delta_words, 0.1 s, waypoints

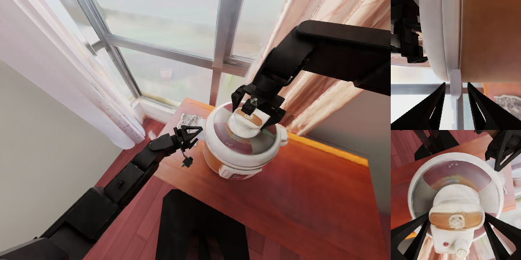R 164 331 236, -17 97 -18, -73 0 69, 99. L 6 426 237, 91 1 42, 0 100 -1, 42. Base. Camera 624, -2 86 50, 100 2 0

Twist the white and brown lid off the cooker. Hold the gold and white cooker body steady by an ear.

R down 4 near 4 tipaway 0 L left 1 tipaway 0 open 1 B500500500
